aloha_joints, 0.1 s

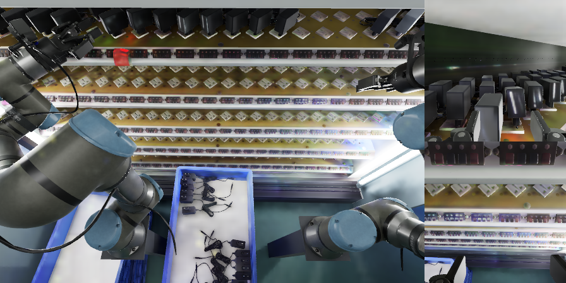R joints -73 -54 -110 -78 84 14, 375 -440 424, 49 2 -87, 2 -100 -1, 88. L joints -38 -85 -120 -1 -9 24, 510 394 540, 68 -73 9, -73 -68 1, 56. Camera -98 39 956, 48 1 -88, 0 -100 -1
[-0.656, -1.477, -2.087, -0.009, -0.153, 0.414, 0.64, -1.269, -0.947, -1.927, -1.360, 1.465, 0.251, 1.00]

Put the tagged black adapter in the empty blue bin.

[-0.659, -1.512, -2.068, 0.014, -0.179, 0.405, 0.63, -1.269, -0.947, -1.927, -1.360, 1.465, 0.251, 1.00]
